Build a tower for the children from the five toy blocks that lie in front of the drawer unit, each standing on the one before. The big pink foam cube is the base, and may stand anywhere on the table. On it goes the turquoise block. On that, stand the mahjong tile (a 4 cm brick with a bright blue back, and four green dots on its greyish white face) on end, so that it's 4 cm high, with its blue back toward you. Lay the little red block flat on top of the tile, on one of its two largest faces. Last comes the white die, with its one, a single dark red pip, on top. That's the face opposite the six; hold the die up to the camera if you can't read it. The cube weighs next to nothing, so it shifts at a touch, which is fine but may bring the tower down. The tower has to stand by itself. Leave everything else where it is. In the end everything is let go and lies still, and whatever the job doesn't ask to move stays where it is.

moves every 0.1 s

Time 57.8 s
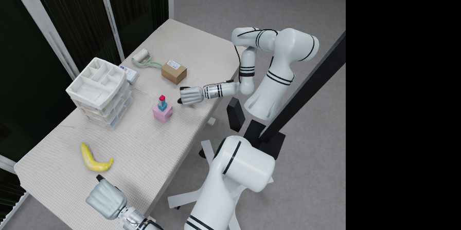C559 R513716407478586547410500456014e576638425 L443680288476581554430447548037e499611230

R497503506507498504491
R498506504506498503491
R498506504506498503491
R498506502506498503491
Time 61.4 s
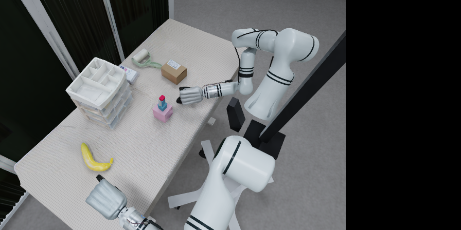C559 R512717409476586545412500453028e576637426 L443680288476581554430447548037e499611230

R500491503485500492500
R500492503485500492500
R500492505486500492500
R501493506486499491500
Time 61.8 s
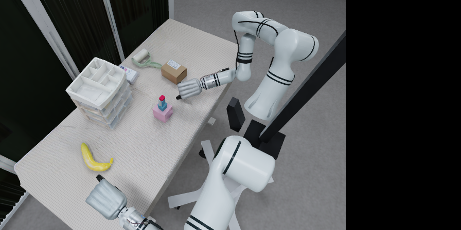C559 R513714410487596524411499454028e574622431 L443680288476581554430447548037e499611230

R501493506486499491500
R502493506487499492500
R503495506486499492500
R503497508486498492500
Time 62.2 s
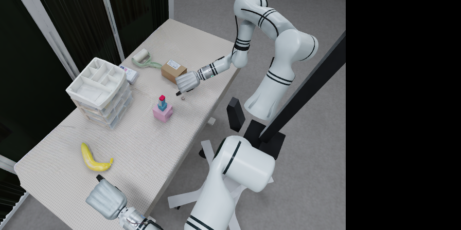C559 R513712412499600499411499454028e572610433 L443680288476581554430447548037e499611230

R503498510487498492500
R503502507487498492500
R503506506487498492500
R502508503490498493500
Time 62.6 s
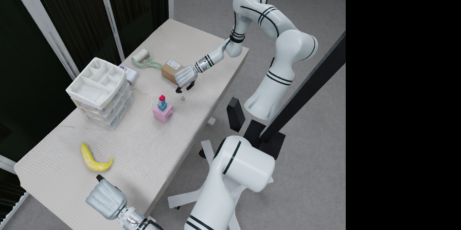C559 R514712414511597478411499455028e570606433 L443680288476581554430447548037e499611230

R502509500493497495500
R501508498493498496500
R502507500495499497500
R501504500
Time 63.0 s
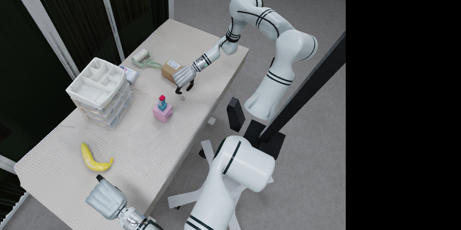C559 R514715414516594470411500454028e568609432 L443680288476581554430447548037e499611230

R501502500
hold
hold
R502501500
R502501500
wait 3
R498503494500499500500
R495506489
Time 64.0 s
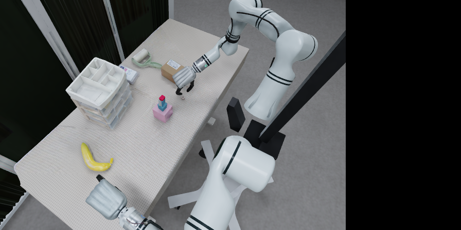C559 R514716413517594470412500452028e567610431 L443680288476581554430447548037e499611230

R494508488500498500500
R494509489
R496513495
R498515498
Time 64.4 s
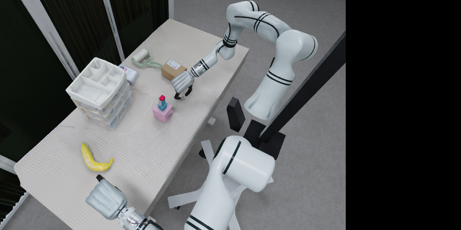C559 R512721410517594471413500451028e566614430 L443680288476581554430447548037e499611230

R500513500
R500509498
R499504499500500500475
R499501499500500500475
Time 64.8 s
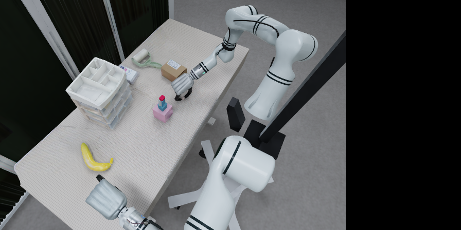C559 R512724410517594471413500451016e566617429 L443680288476581554430447548037e499611230

R499499500500500500491
hold
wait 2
R499494500
R499488500
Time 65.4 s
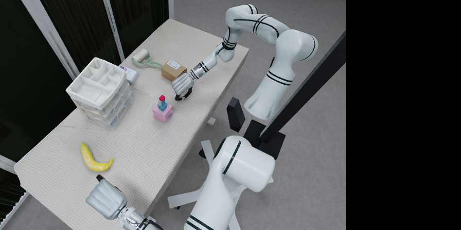C559 R512722409518594470413501451014e566615430 L443680288476581554430447548037e499611230

R499478501506498504500
R499471501513495508500
R499469500514495509500
R499470501514496509500
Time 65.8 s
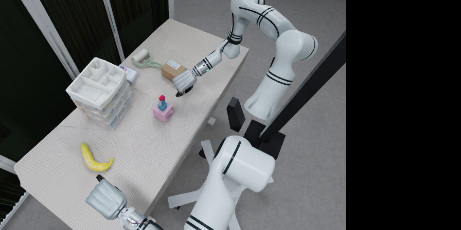C559 R512712409508599489417501444014e569606432 L443680288476581554430447548037e499611230

R499471501513496510500
R500471501513496510500
R500472501513496510500
R499471500513496511500
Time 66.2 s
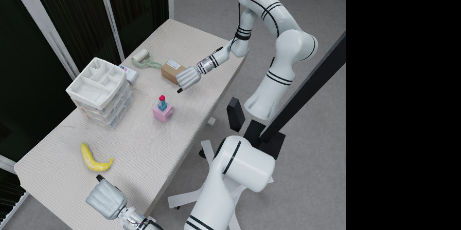C559 R512700409493599510422501437014e574599434 L443680288476581554430447548038e499611230

R498472499513496511500
R497473497512496511500
R494474494512496512500
R492475492512495512500
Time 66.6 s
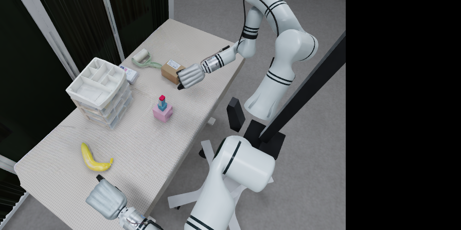C559 R510689408474592529427501431014e577597434 L443680288476581554430447548038e499611230

R489478489511495512500
R486480487511495512500
R484485483511495512500
R483489481511495513500
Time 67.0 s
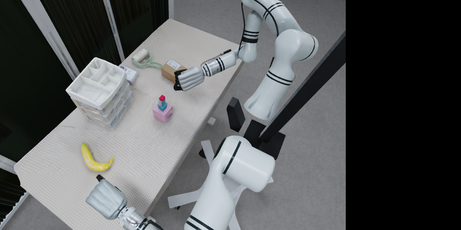C559 R503681402455579542433502426014e576602434 L443680288476581554430447548038e499611230

R483493480509495513500
R481495480510495514500
R480496480510495514491
R481498479509495513491
